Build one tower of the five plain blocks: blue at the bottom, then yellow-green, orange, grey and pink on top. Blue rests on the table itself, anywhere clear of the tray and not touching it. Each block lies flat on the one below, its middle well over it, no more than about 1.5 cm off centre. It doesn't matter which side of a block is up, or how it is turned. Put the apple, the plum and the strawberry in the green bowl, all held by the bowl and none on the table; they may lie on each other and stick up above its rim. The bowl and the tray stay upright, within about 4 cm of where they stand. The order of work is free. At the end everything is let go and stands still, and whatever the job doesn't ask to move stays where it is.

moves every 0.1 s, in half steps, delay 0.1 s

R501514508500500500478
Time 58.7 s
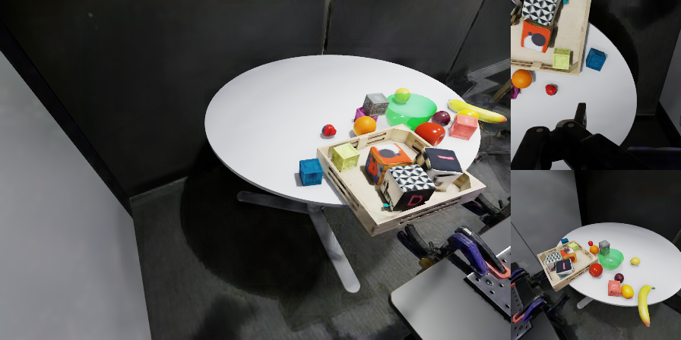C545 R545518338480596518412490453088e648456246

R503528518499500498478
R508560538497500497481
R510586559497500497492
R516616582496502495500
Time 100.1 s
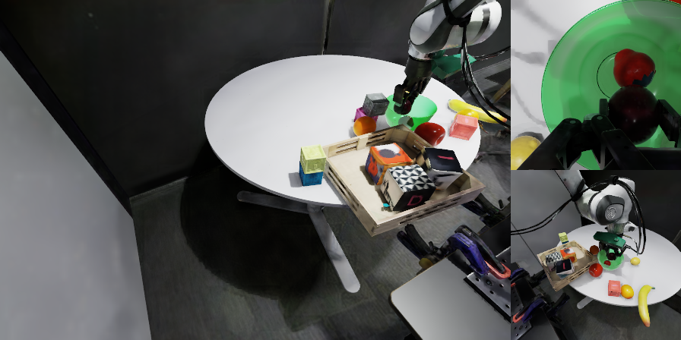C545 R614621431499600498414498449050e631483341

R500516515
R500514511
R501508508
R502502504
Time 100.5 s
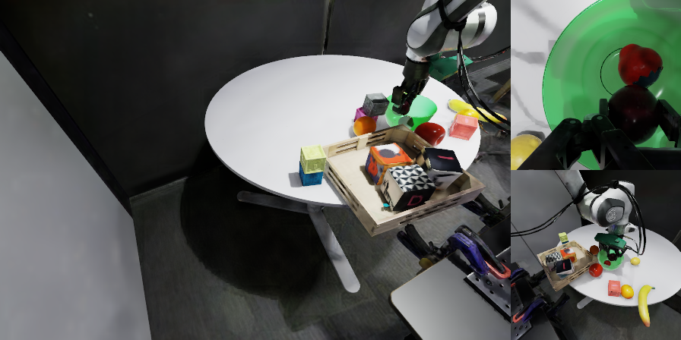C545 R614624433500600499414499449050e630485342

hold
R500496500
R499496498
R500496496
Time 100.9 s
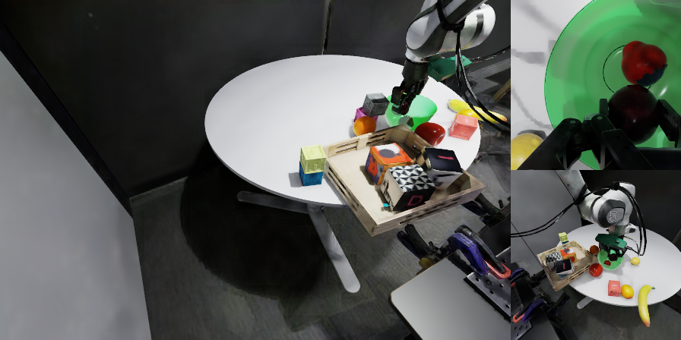C545 R614624434500600499414500449050e630486342

R500498496
R500498496
R500498496
R500498496
R500498496
R500498496
R500498496
R500498496
R500498496
R500498496
R500498496
R500496496500498500514
R500494496500498500512
R498494496500498500512
R499494498500498500505
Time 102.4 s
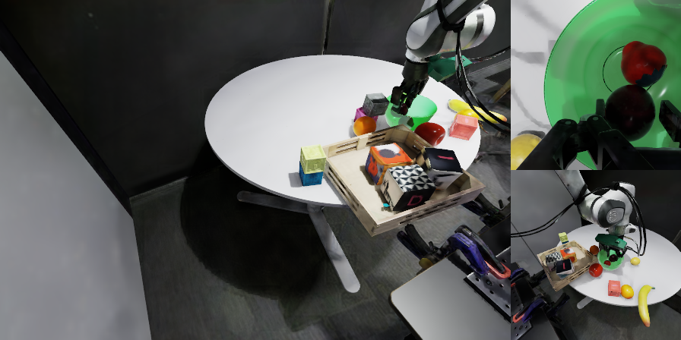C545 R614624434500600499414500449060e630486342

R499496498
R499496498
R498498496
R499498498
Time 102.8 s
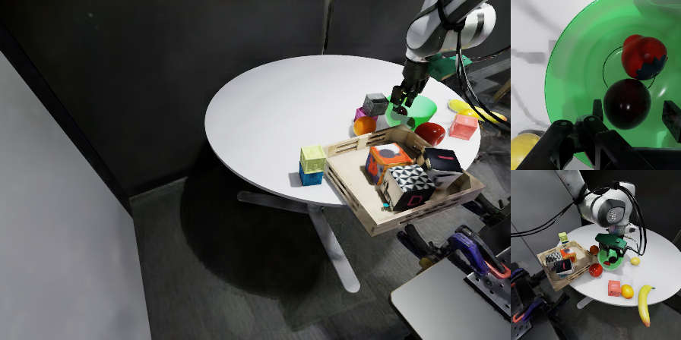C545 R614624434500600499414500449061e630486342

hold
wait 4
R499484498
R499468498
R503438497501500502500
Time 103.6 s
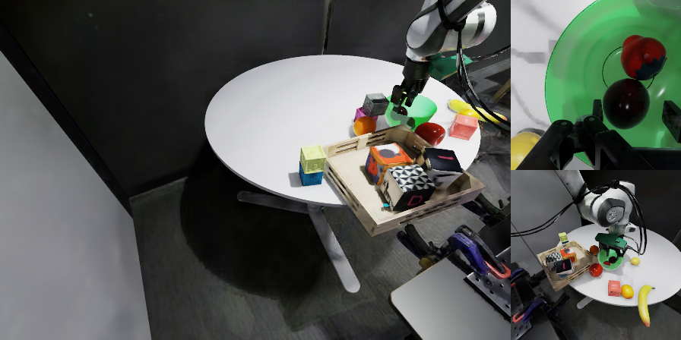C545 R614623434500600500415500448061e630485341

R504412494502498504500
R519404474504490514500
R534406453507484521500
R558426421509474537500
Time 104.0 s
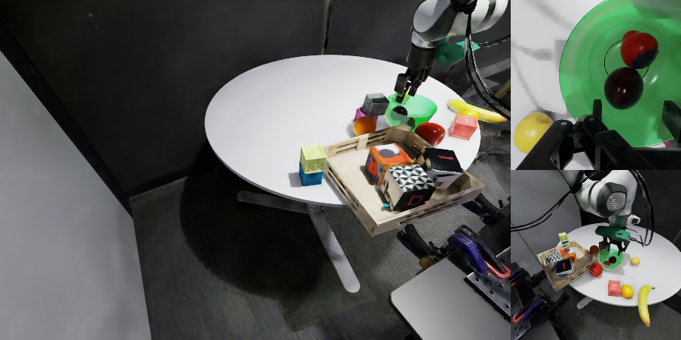C545 R615612434498600502417500445061e632479337

R554454429511478535500
R564466420514474542500
R546480441513480531500
R549486431514472542500
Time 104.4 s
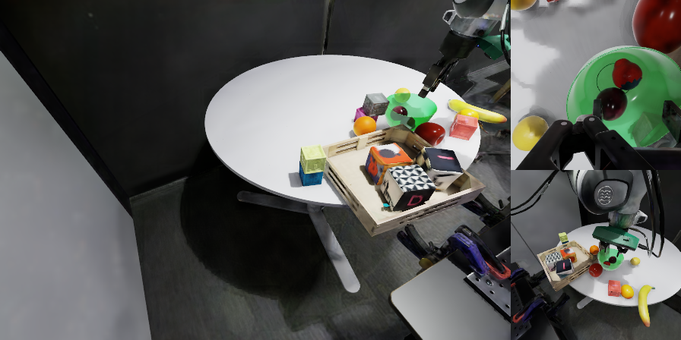C545 R624604423481598503426487434061e643470327

R556488422515466550500
R560496416513464555500
R568500410508464555500
R549512427506472545500
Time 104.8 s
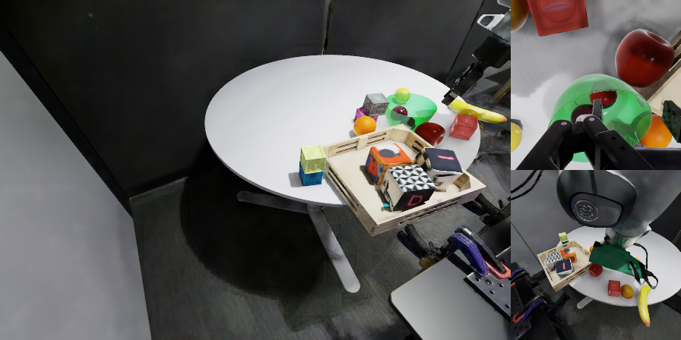C545 R632604410459591501443475421061e654467321

R522524449506478539500
R481536482504488529500
R456546504502494521500
R451542519504500515500
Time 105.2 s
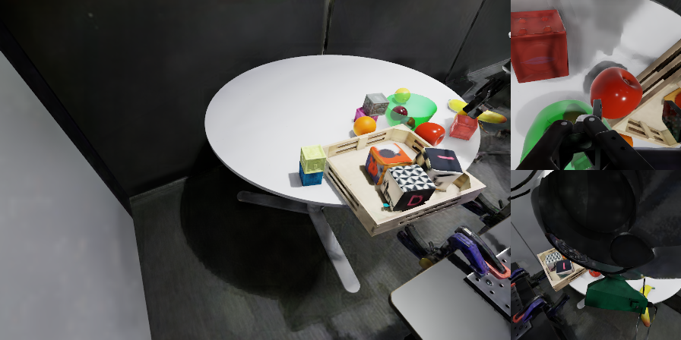C545 R639608398446584495458468415061e663468318

R459534526505502511500
R477522534506506508500
R489512535507506506500
R496506537506508504500
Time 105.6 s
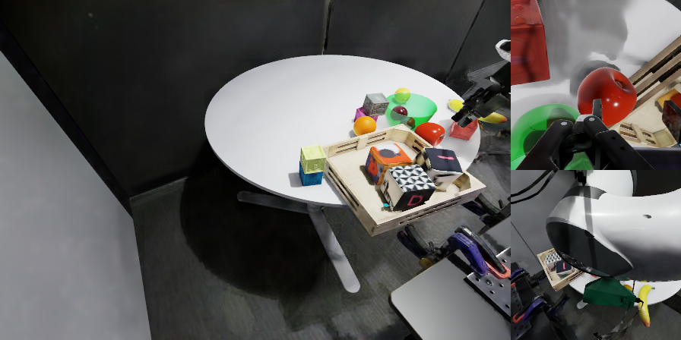C545 R633613396443582492462465414061e665471321

R497504538506508504500
R497502538506508504500
R497502538506508504500
R497504534506506504500
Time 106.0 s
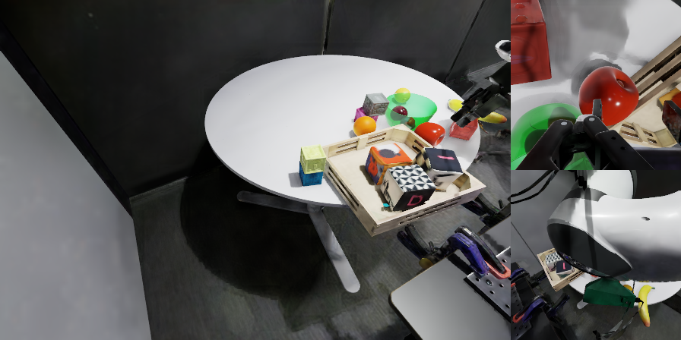C545 R633613397442582494461466414061e666471321

R497506523503504503500
R499506513
R500504504
hold
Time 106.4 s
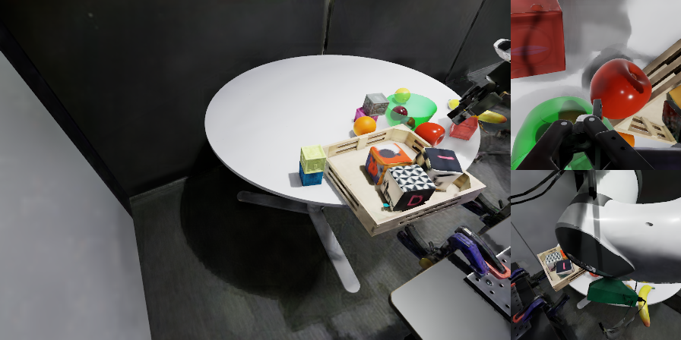C545 R633613401441581496460467415061e666473323

hold
R501496497
R503496497
R503496497
R503496497
R501496497
R501496497
R503496497
R503496497
R501496497
R500498496
R500498496
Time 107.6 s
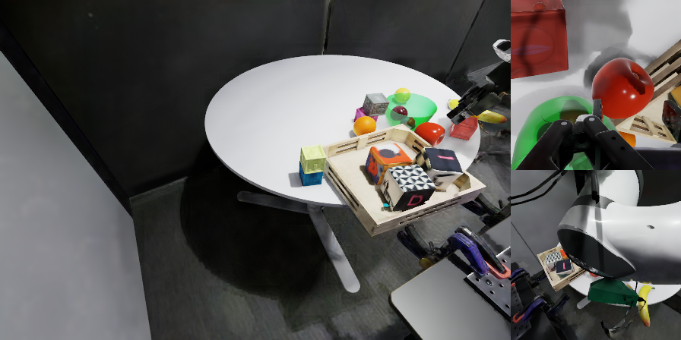C545 R633614401441581497460467415061e667473323

R500500496
R499500494
R499500494
R499500494
R499500494
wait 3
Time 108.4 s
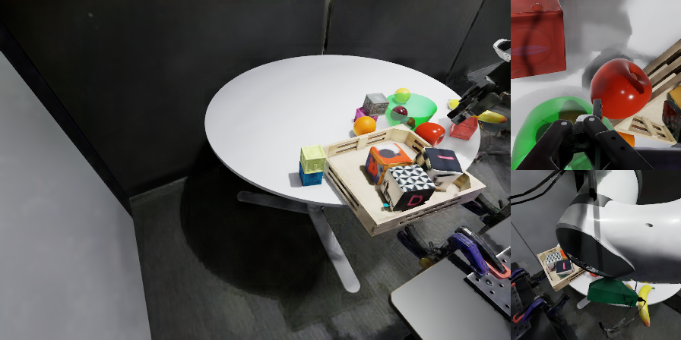C545 R633613401441581496460467415061e666473323

hold
hold
R492514501500500500526
R481528502500500500526
R468548501500500500523
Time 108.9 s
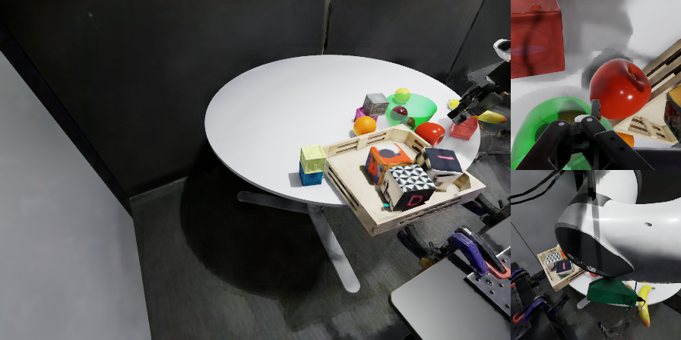C545 R632613400441581496460467415069e666473323

R460560504500502500513
R459566507
R470558511
R477552512
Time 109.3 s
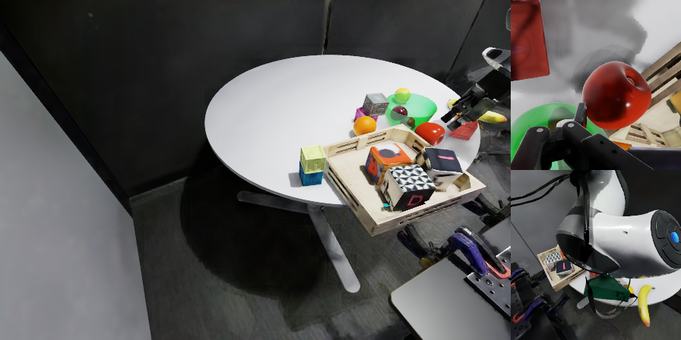C545 R627619399442581495461467414088e666475325

R482546514
R483540516
R484538518
R484536518
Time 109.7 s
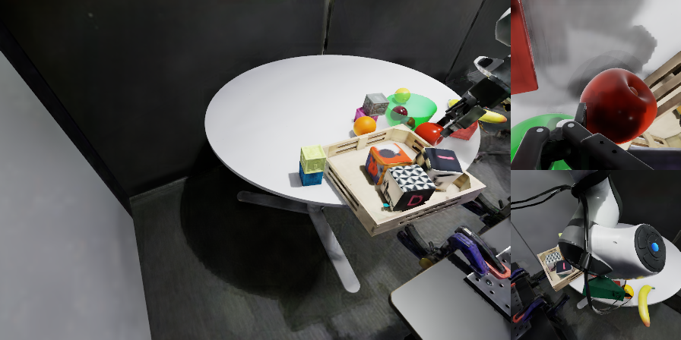C545 R625623398442581495460466415088e666478328

R484534518
R484534518
R485534520
R489530520
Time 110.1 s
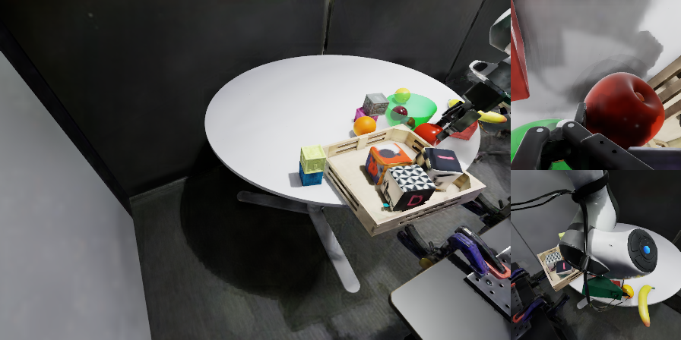C545 R623625398442581495460466415088e666479329

R491524519
R493520520
R496518521
R496518521
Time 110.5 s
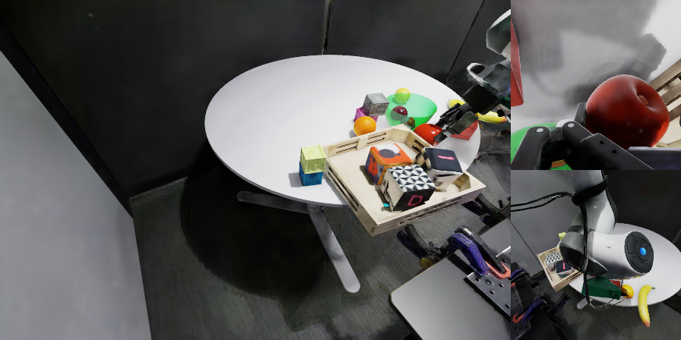C545 R622627397442581495460466415088e666480330

R496518521
R494516518
R495514513
R497508508
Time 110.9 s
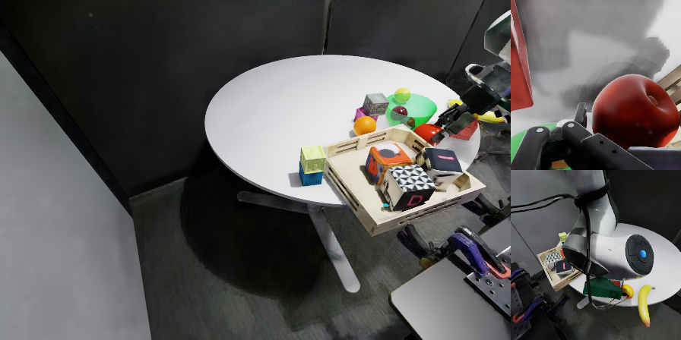C545 R622628399442581496459467415088e667482331

R500502504
hold
R502494499
R501494497
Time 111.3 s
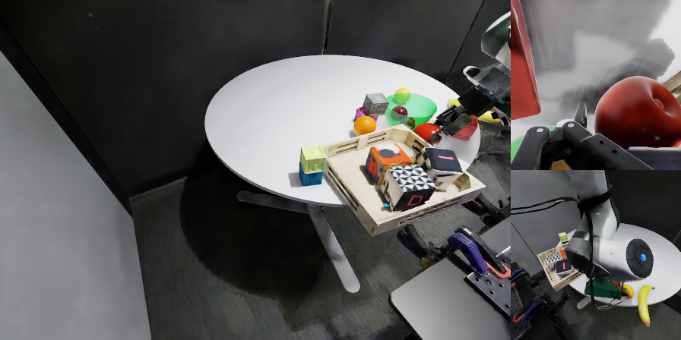C545 R621630401441581496459467415088e668483332

R500494496
R500494496
R500494496
R500494496
R500494496
R500494496
R500494496
R500496496
R499498494
R498498494
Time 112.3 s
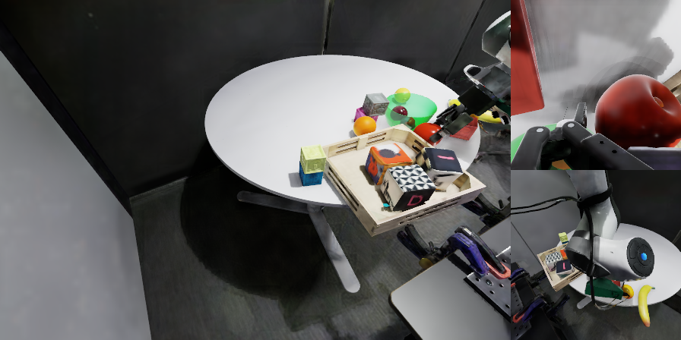C545 R622629401441581497459467415088e668483332

R498500496
hold
hold
hold
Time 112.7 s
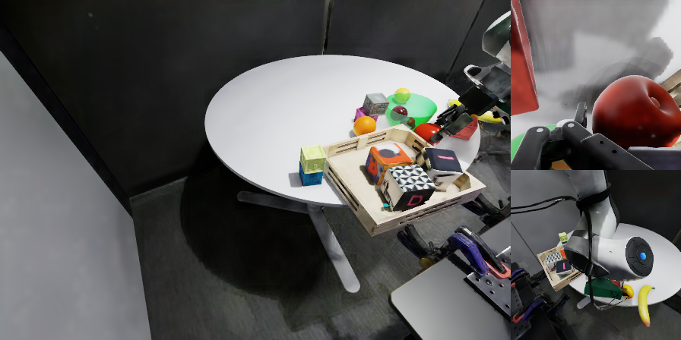C545 R622629400441581496460467415088e667483332

R500500500501500502460
R500500500501500502460
R500500500500500500460
R500500500500500500460
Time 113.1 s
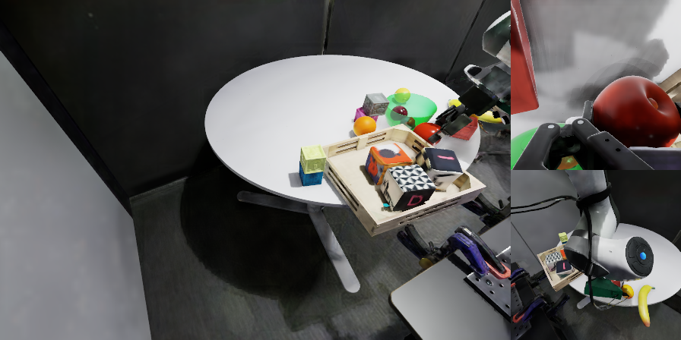C545 R622629400441581497459467415076e667482332

R500502500500500500460
R500502500500500500460
R500502500500500500460
hold
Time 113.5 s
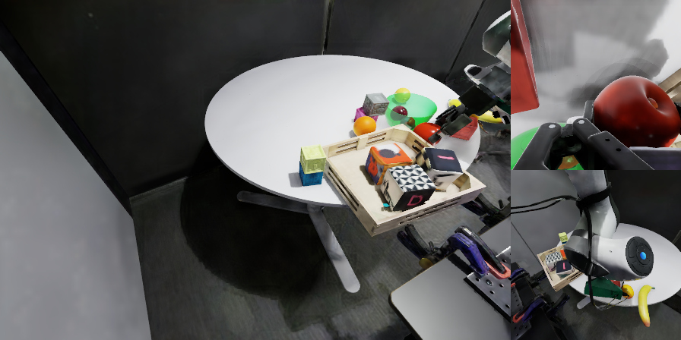C545 R622629400441581497459467415075e667482332

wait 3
R509488501
R518474501
R540446502
R559418501
R572394500
R578384499
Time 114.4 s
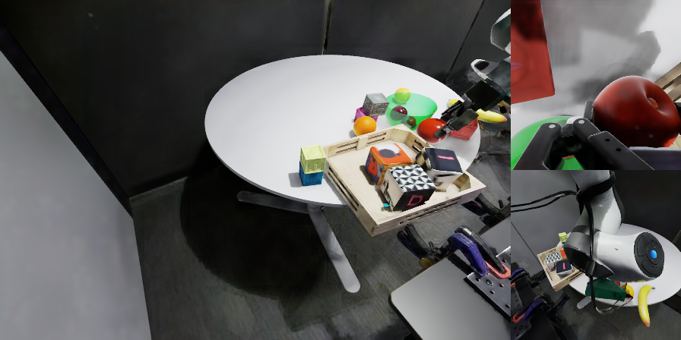C545 R626624401441581498459467415075e667479329

R564384507500496489490
R548392514499494478490
R512400538499492463490
R483408557498490451490
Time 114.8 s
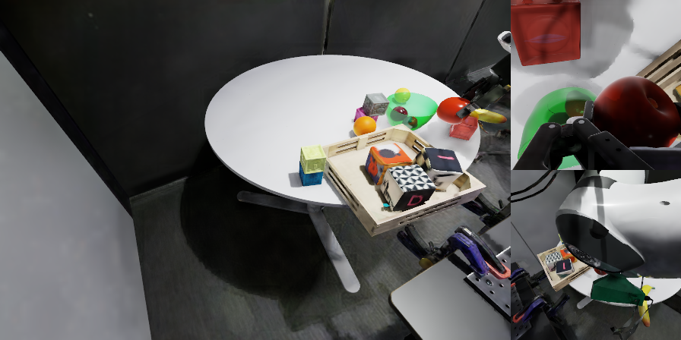C545 R635609404444583499458471414075e663471321

R456426575499490442490
R443444590501492436490
R445480591504496439490
R455512587505498446490
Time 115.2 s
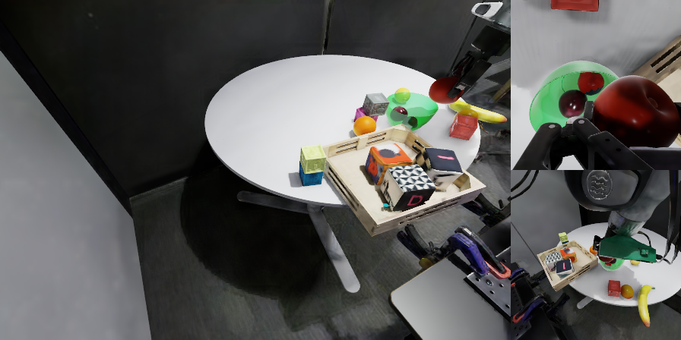C545 R627598414468595496458483411075e651466320

R478550570506500454490
R494580561504500459490
R508596549504502468490
R515600539502502475490
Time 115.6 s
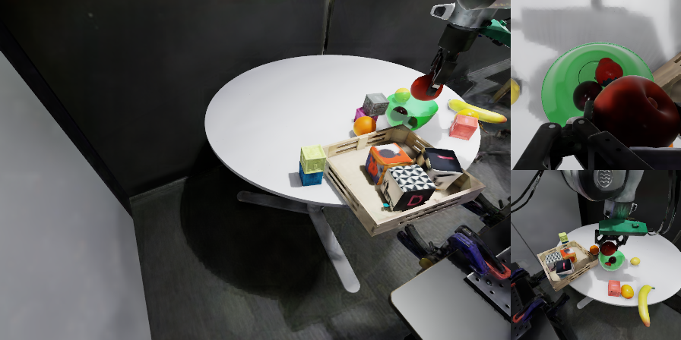C545 R620601421491600498459494409075e642468325

R517588534504504483490
R517572530503504488490
R514552529503504492490
R514538527504504494490
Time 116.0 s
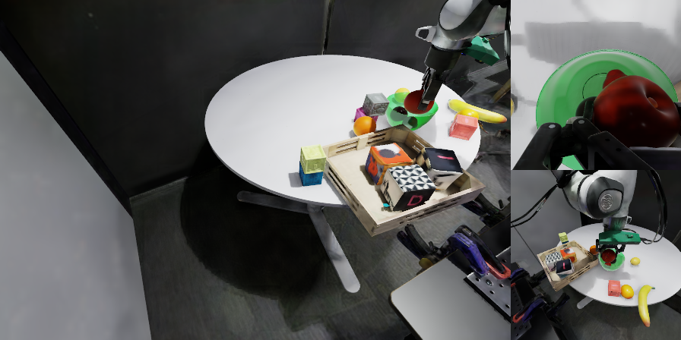C545 R621613422497600498459497409075e640474332

R511526526504504494490
R510518524504504494490
R509514522504504494490
R509512522504504494490
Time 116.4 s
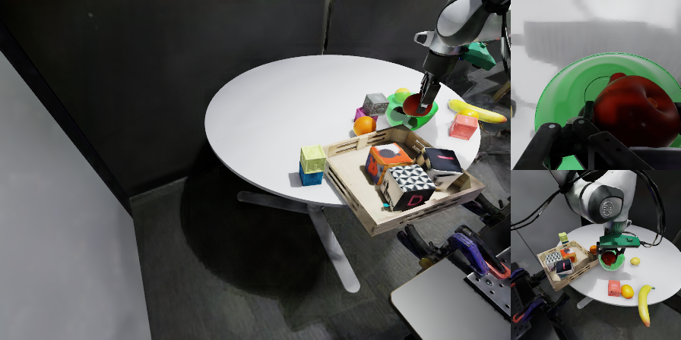C545 R621615422497600498458497409075e640475334

R509512522504502494490
R511512521502502495490
R507512517
R506510513
R503506507
